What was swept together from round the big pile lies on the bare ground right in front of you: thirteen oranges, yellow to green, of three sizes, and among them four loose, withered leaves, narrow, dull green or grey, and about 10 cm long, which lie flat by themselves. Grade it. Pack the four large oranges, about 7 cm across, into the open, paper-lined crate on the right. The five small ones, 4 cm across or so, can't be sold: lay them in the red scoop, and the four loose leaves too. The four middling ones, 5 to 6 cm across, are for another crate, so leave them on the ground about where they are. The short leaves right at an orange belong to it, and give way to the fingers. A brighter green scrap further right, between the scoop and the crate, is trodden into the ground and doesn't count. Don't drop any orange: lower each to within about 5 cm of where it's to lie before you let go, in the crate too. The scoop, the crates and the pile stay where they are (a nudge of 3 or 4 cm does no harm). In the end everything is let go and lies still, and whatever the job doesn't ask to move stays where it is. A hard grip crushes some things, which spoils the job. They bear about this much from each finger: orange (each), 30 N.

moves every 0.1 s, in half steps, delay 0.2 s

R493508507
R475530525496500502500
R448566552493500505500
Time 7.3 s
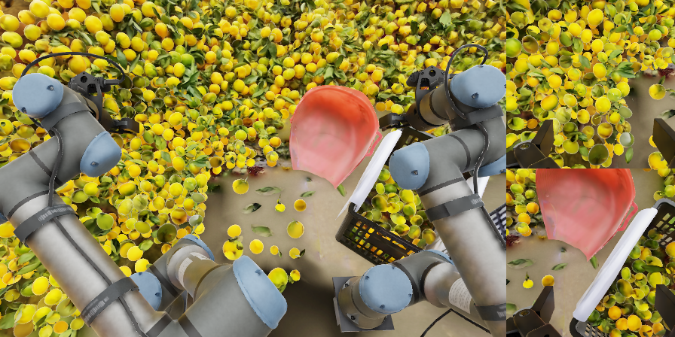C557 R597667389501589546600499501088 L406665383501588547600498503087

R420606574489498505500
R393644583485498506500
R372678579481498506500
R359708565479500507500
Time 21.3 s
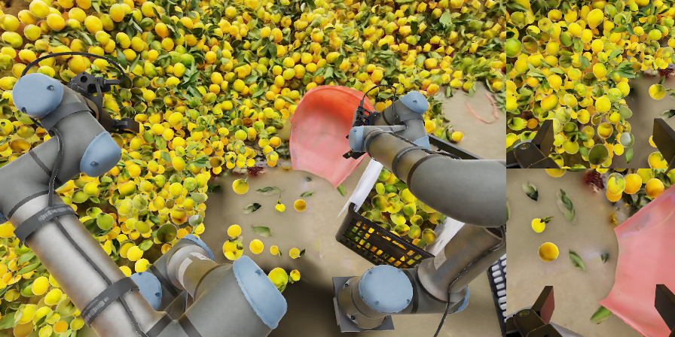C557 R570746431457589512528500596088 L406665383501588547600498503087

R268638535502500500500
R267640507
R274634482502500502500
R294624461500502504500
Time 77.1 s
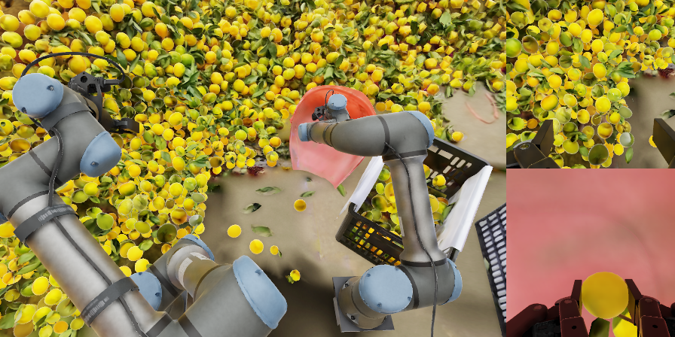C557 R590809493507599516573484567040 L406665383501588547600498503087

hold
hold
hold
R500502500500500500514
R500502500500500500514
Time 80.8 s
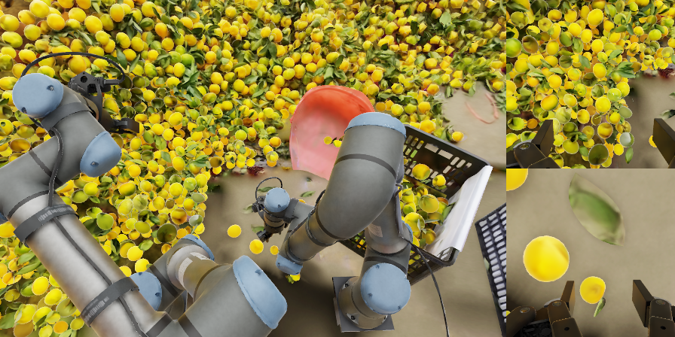C557 R516793353500600500584500554054 L406665383501588547600498503087

R503498494
hold
hold
hold
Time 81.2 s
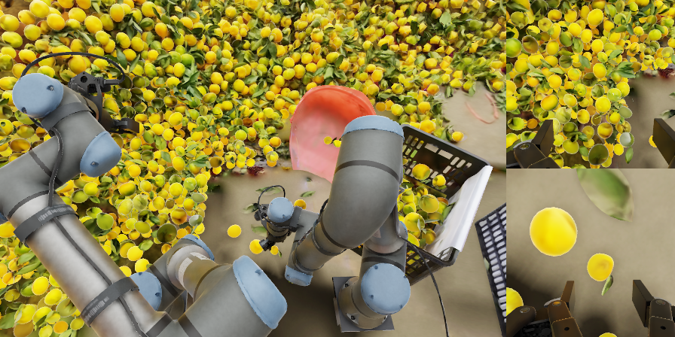C557 R518793349500600500584500554054 L406665383501588547600498503087

hold
R498512500
R496538500
R494574503
R498594500
R502594500
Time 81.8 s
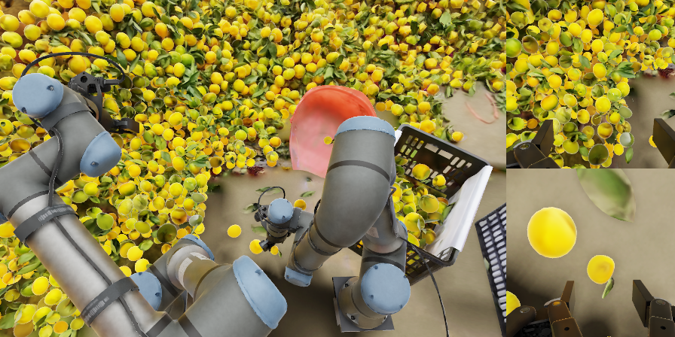C557 R517799349500600500584500554054 L406665383501588547600498503087

R506568497
R504534500
R502510500
hold
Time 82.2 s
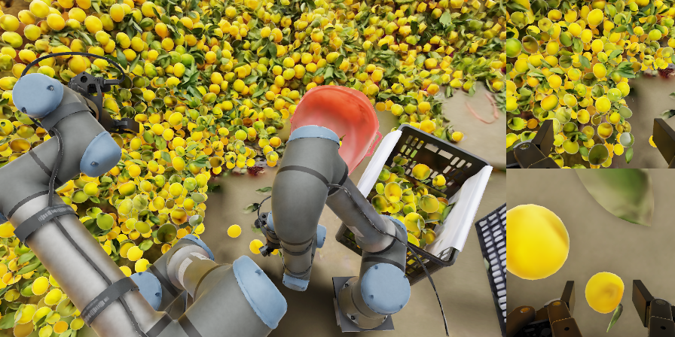C557 R518812349500600500584500554054 L406665383501588547600498503087

hold
hold
R500498500500500500478
R500496500500500500478
R500496500500500500480
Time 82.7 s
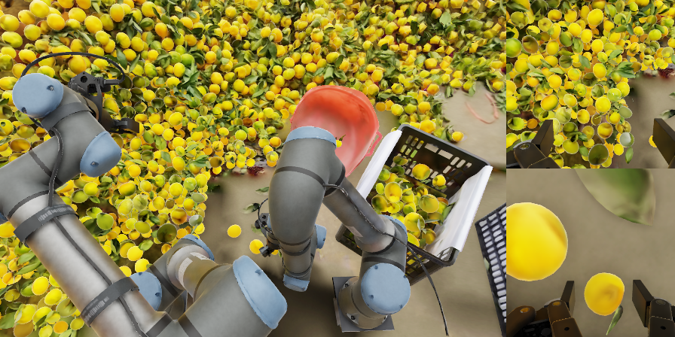C557 R518812349500600500584500554044 L406665383501588547600498503087

hold
hold
hold
R505476511
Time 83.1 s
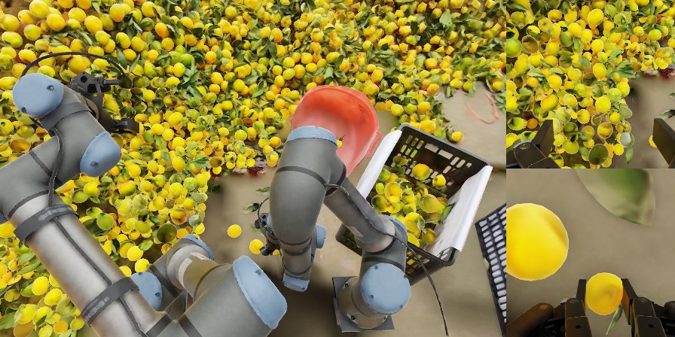C557 R518811349500600500584500554032 L406665383501588547600498503087

R508454521
R520426552502516502500
R528420571504532502500
R537416592504546504500
R535420595504546504500
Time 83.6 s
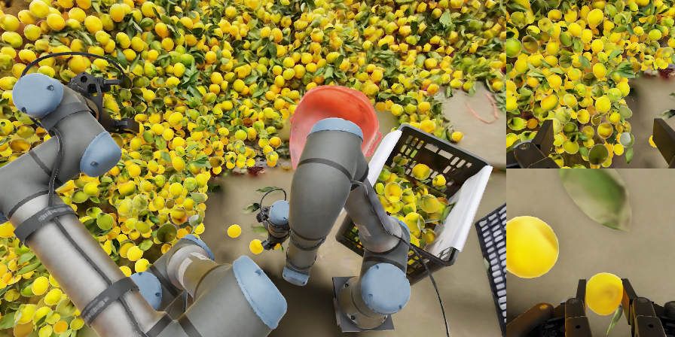C557 R521801357500600501588500547032 L406665383501588547600498503087

R540422600504546504500
R540424600506546501500
R540426600506546501500
R540428600506546503500
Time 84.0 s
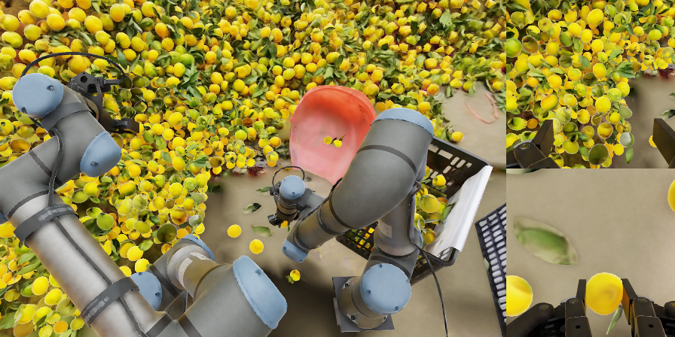C557 R528787374499600504598500520032 L406665383501588547600498503087

R540430602504546504500
R542430604504546504500
R542430604504546502500
R542430604506546503500
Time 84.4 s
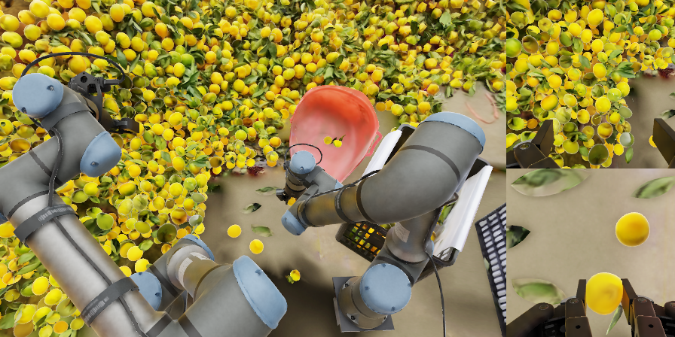C557 R537772394500600507599501488032 L406665383501588547600498503087

R526456565504530502500
R511480529502514502500
hold
hold
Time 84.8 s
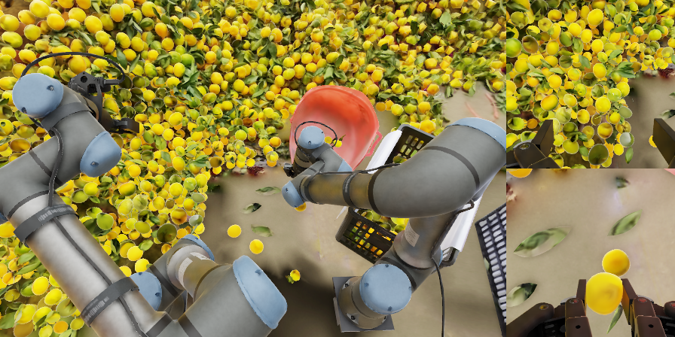C557 R541765405500600510596503472032 L406665383501588547600498503087

hold
R497500510
R496504539500508500500
R495514581502518502500
R498526623502530502500
R508540658504536502500
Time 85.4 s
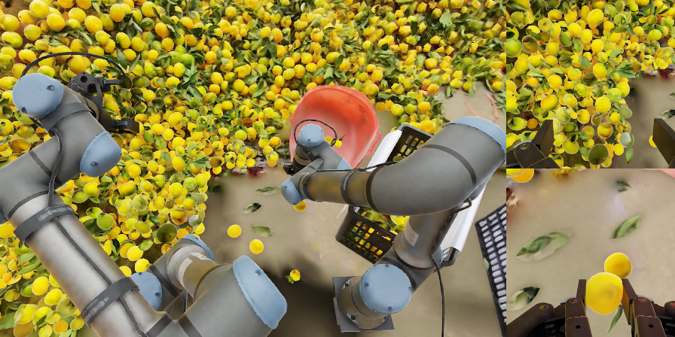C557 R540766414500599510594504465032 L406665383501588547600498503087

R523554683504542502500
R545574696504546502500
R564592702504550502500
R585606697504550502500
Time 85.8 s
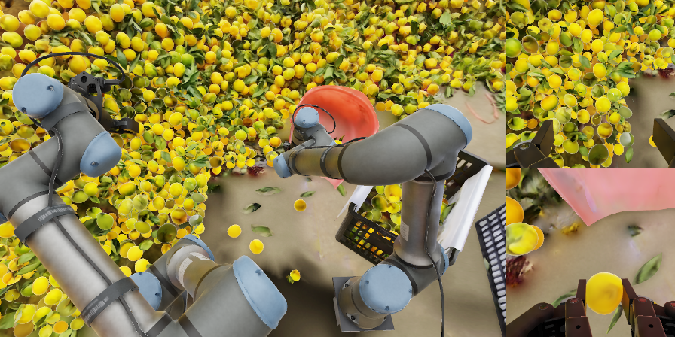C557 R545776447502599513581506442032 L406665383501588547600498503087

R602614683504548502500
R613618660504546502500
R614614632504542502500
R607602602504534502500
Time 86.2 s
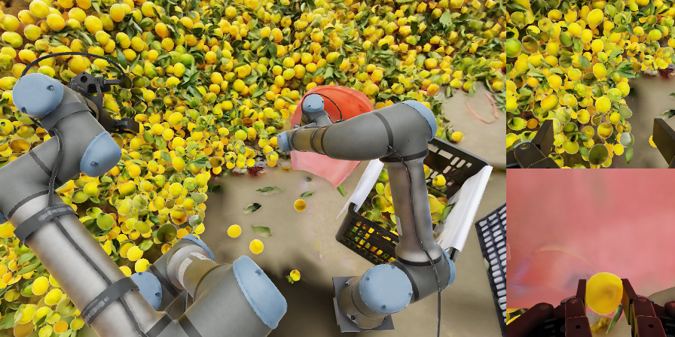C557 R560793476504599515563509423032 L406665383501588547600498503087

R587582572502526502500
R557554544502516500500
R526528517500508500500
R508510503
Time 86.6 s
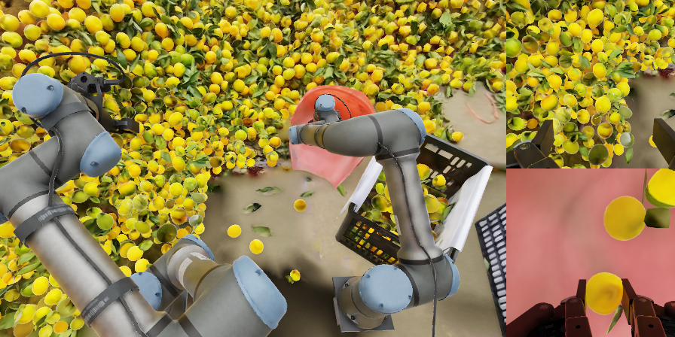C557 R577809491506598516548511413032 L406665383501588547600498503087

hold
R500504498
R500504498
hold
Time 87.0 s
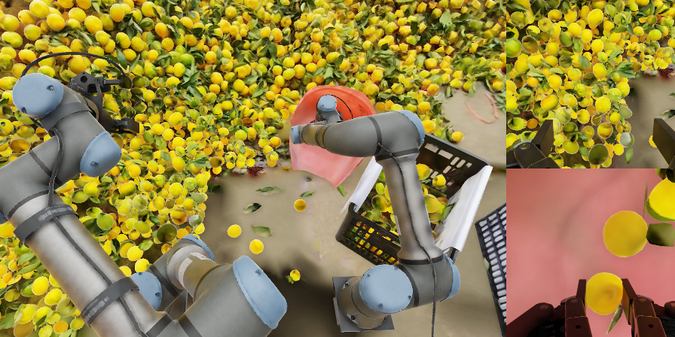C557 R577810492506598516547511413032 L406665383501588547600498503087

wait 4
R500500500500500500524
R500500500500500500524
R497476492500500500523
R496452484500500500510
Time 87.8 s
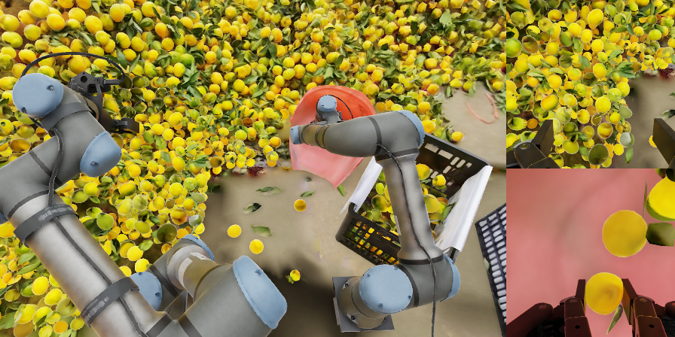C557 R577810492506598516547511413046 L406665383501588547600498503087

R487420455494484501500
R480406432488470503500
R473406406482458504500
R470414401482458504500
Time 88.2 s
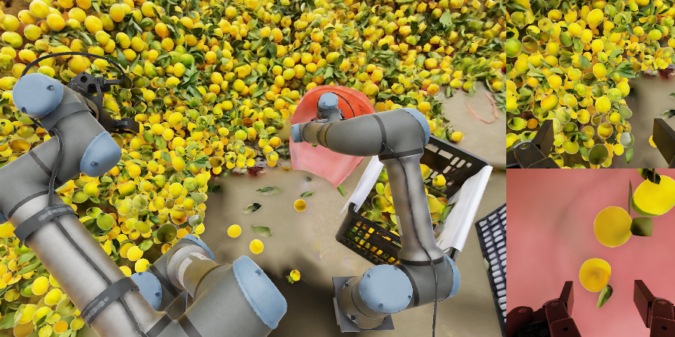C557 R576799484505599513554508416056 L406665383501588547600498503087

R478446436488472503500
R489474473496488502500
R500496502
hold
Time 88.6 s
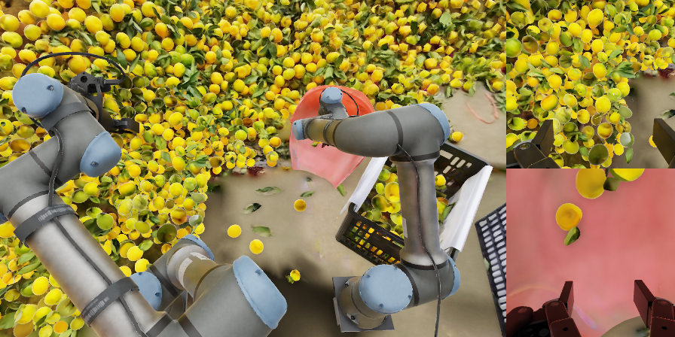C557 R572789472501600505568503427056 L406665383501588547600498503087

R502496502
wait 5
R489500493500496500500
R458506471496490500500
R416512431494482503500
R374518390491472505500
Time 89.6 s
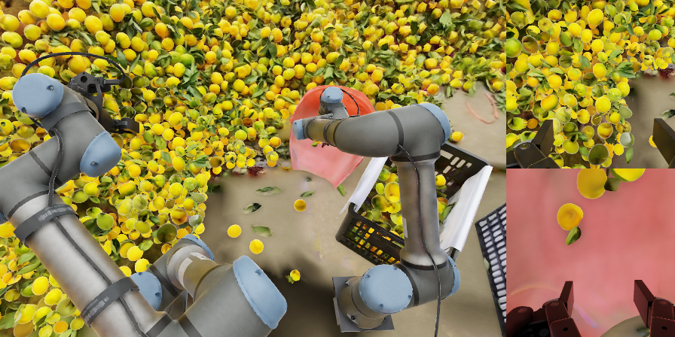C557 R568789469500600504571503429056 L406665383501588547600498503087

R349520348487464508500
R339520311483456508500
R341520275481452508500
R358518249481448506500
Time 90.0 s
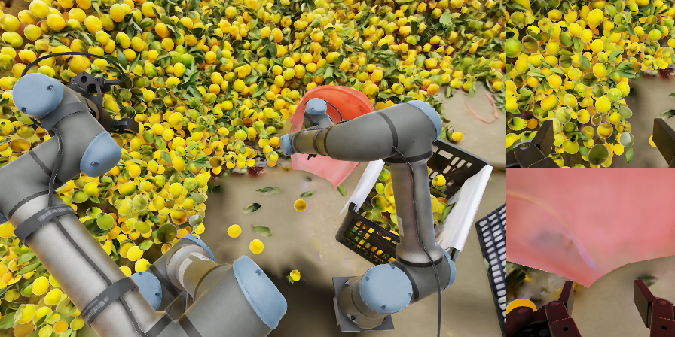C557 R542792441496600495585501447056 L406665383501588547600498503087

R384516228479446507500
R419510217478444505500
R457504217478446505500
R490500227478448503500
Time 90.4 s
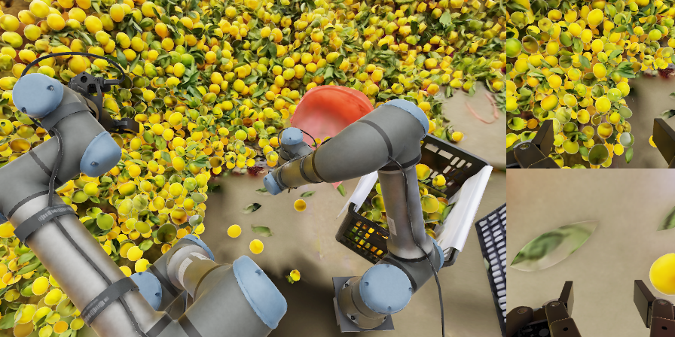C557 R523795392497598481598499478056 L406665383501588547600498503087

R521496248478450503500
R543492280480454502500
R557490314484460500500
R559490352486468500500
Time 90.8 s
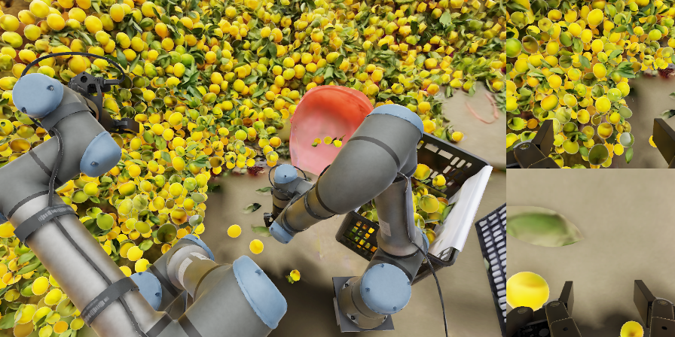C557 R526794353502595469600499505056 L406665383501588547600498503087

R552492393490476499500
R535494436492486501500
R515498472498494500500
R503500492
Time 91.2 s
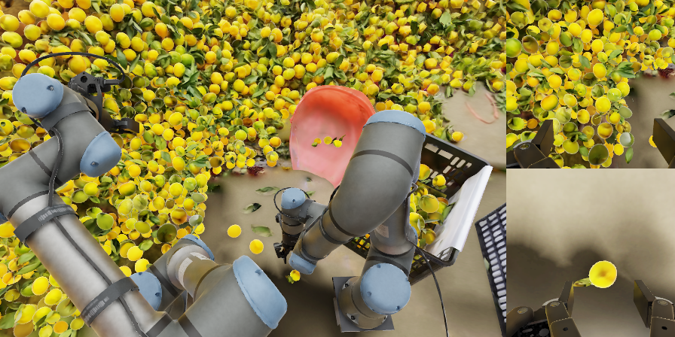C557 R535793331508593464598500522056 L406665383501588547600498503087

hold
hold
hold
R500508496
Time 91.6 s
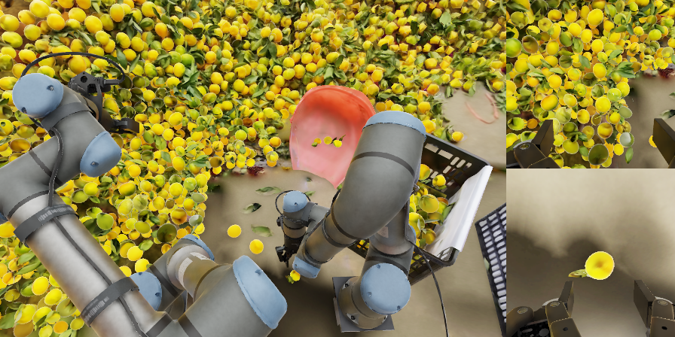C557 R536793330508593464597500522056 L406665383501588547600498503087

R499530490
R500558480
R505578471
R508580467
R513570470
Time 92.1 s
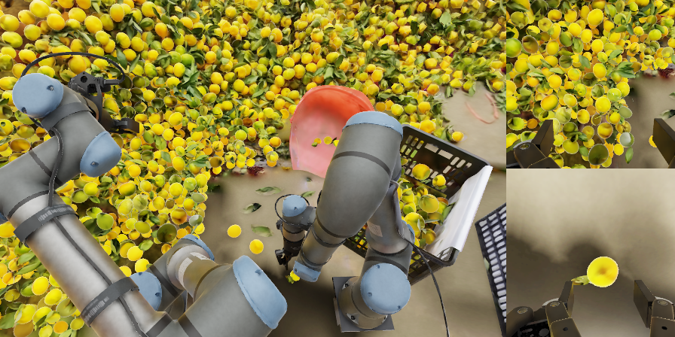C557 R535801328508593464597501522056 L406665383501588547600498503087

R512546479
R509522489
R504506496
hold
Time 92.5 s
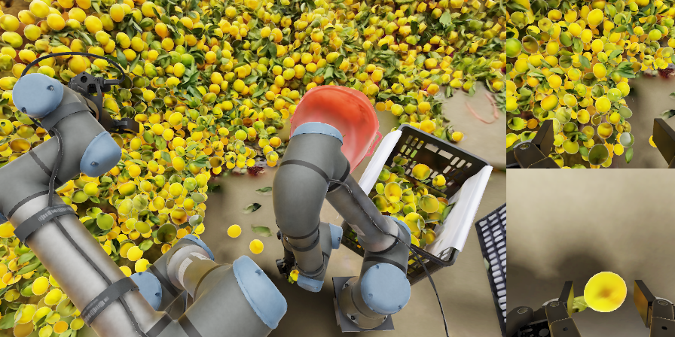C557 R537810324508593464597500522056 L406665383501588547600498503087

hold
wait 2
R502498500498500498480
R502496500498500498480
R500496500500500500481
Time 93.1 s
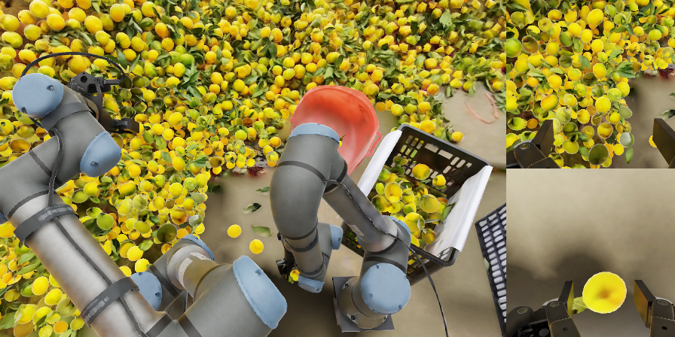C557 R537810323509593463597500522047 L406665383501588547600498503087

hold
hold
hold
hold
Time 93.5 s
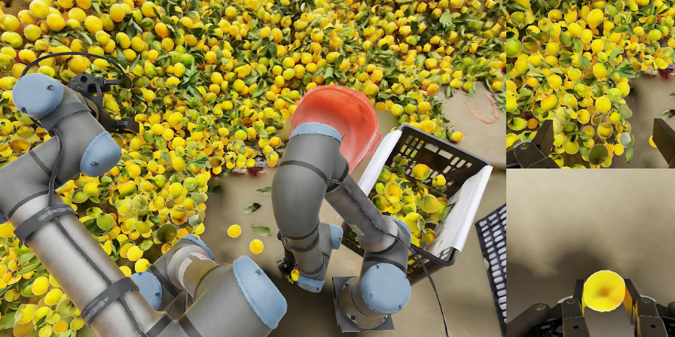C557 R537810323508593463598500522036 L406665383501588547600498503087

R503476510
R504452520
R514422549510512501500
R526412569520526500500
R539412590528538501500
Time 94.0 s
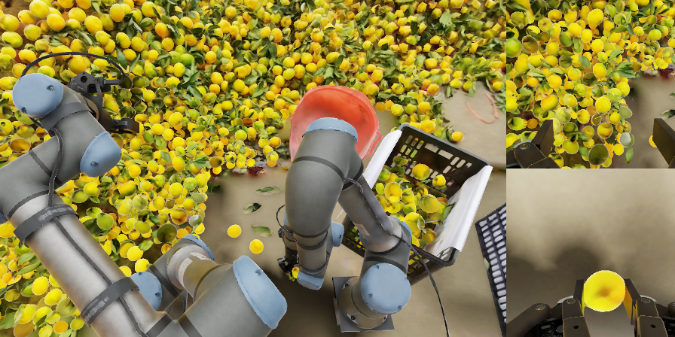C557 R538803327508593464598499521036 L406665383501588547600498503087

R541420596528538501500
R527454563518524500500
R509480529508510499500
R498500500
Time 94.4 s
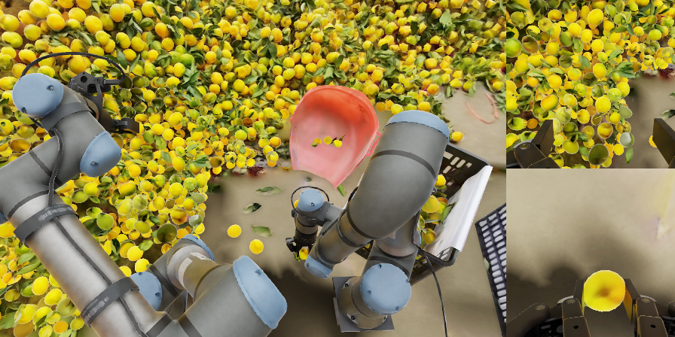C557 R545789342502598479600497499036 L406665383501588547600498503087

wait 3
R495500507
R485502526500502502500
R472504556502504502500
R464508587504506504500
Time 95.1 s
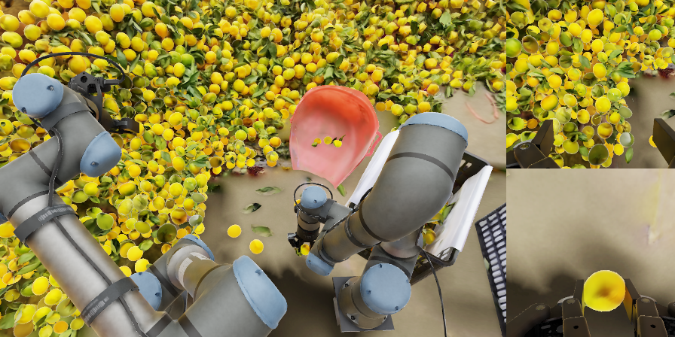C557 R544789343502598479600498499036 L406665383501588547600498503087

R459510617506506503500
R461514648506508503500
R470518675506510503500
R487522699508512503500
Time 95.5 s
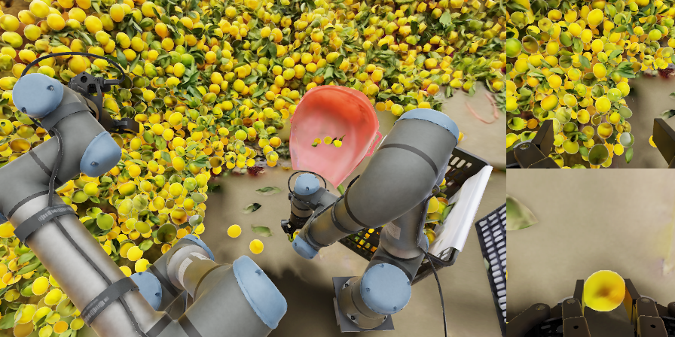C557 R537790363499598482600500495036 L406665383501588547600498503087

R509526718508512503500
R537528731510512501500
R568532736510514499500
R597534732510514499500
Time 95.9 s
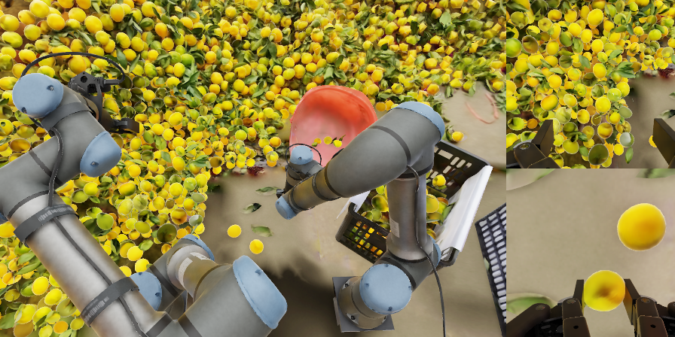C557 R538795406496599489599502487036 L406665383501588547600498503087

R625538723510514499500
R645538709508512497500
R663538686507512495500
R670536661505510495500
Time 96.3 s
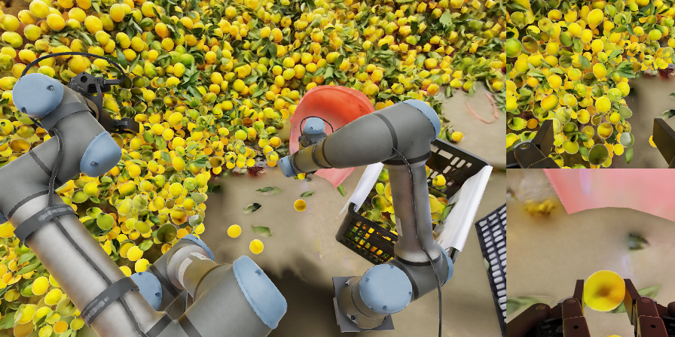C557 R560801446497600495598502478036 L406665383501588547600498503087

R671534633506510497500
R659530606506508497500
R638526579504508498500
R605520554504506496500
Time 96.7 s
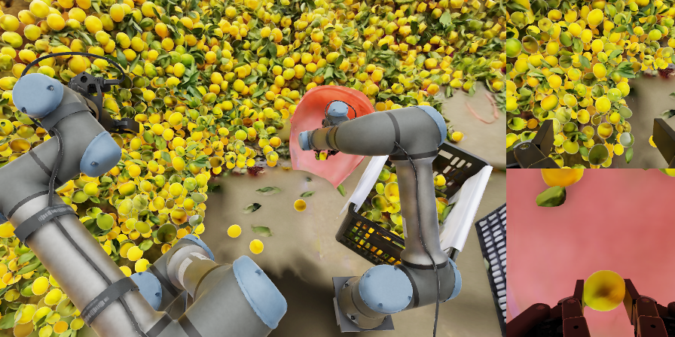C557 R586806468498600498596501473036 L406665383501588547600498503087

R566514531
R532508512
R510504503
hold
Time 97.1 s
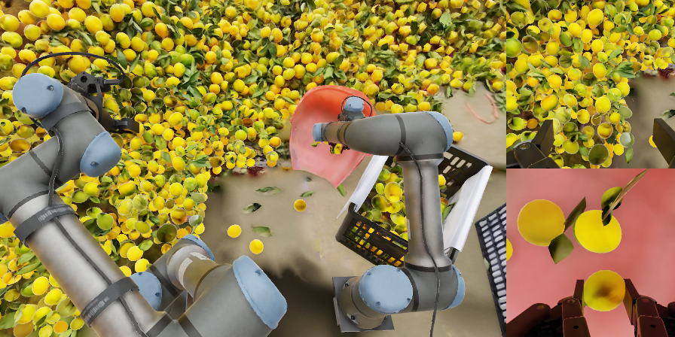C557 R600809475500600500596500471036 L406665383501588547600498503087

hold
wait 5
R500500500500500500517
R500500500500500500517
R495474493500500500516
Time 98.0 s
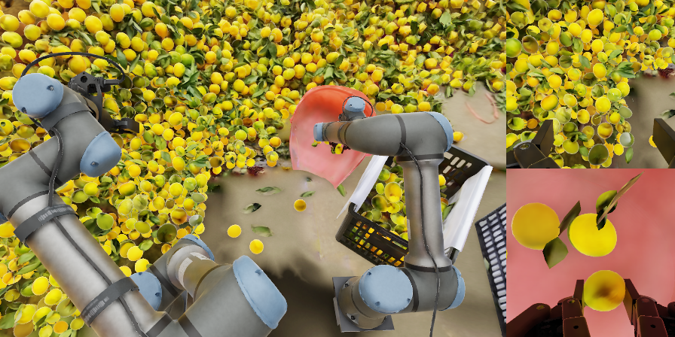C557 R601809475500600500596500471037 L406665383501588547600498503087

R490450487
R470420463502484504500
R452410447505468505500
R435410425507454507500
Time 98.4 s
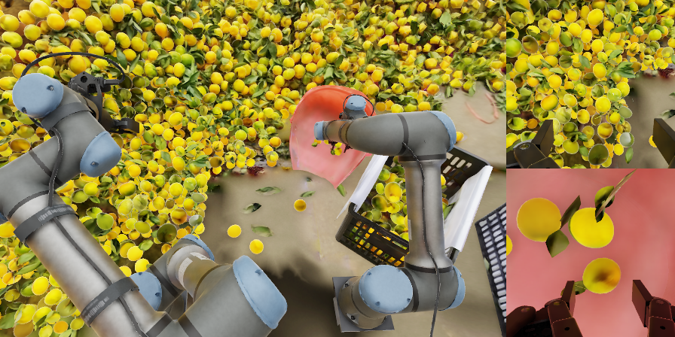C557 R599802473500600500596500472053 L406665383501588547600498503087

R430416421509454507500
R454448447507470505500
R477474478504488504500
R498496502
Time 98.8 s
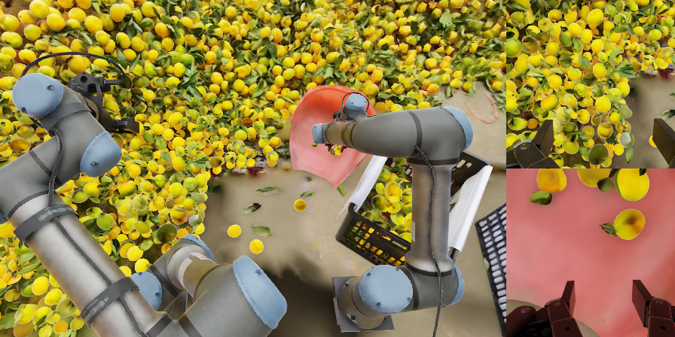C557 R588788459495600503600505499053 L406665383501588547600498503087

hold
hold
hold
R488500497500498500500
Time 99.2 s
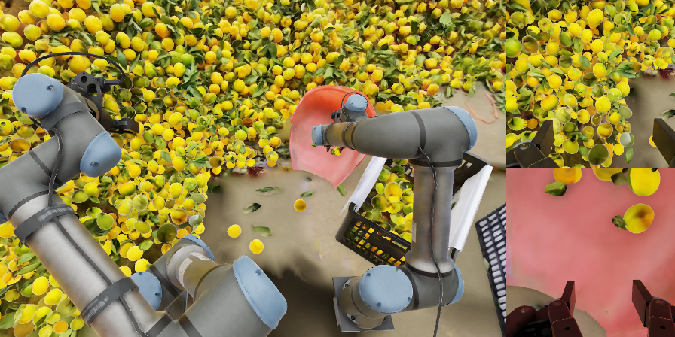C557 R588788459495600504600505499053 L406665383501588547600498503087

R453504491502490500500
R403510479504478500500
R351516463506464501500
R314520441508454503500
R281524415511444505500
R261524385511436507500
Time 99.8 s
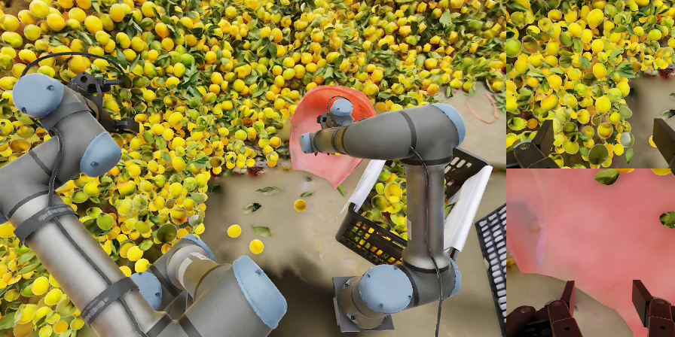C557 R560791451492600506597506522053 L406665383501588547600498503087

R253522351511430507500
R260518321513424509500
R275514293513422509500
R298508272513420511500
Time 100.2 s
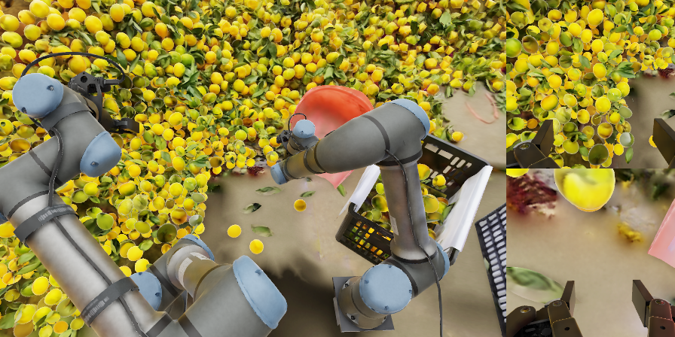C557 R522795429486599509582507556053 L406665383501588547600498503087

R328502254511420511500
R362496246512418513500
R396490250510422513500
R428484261510426513500
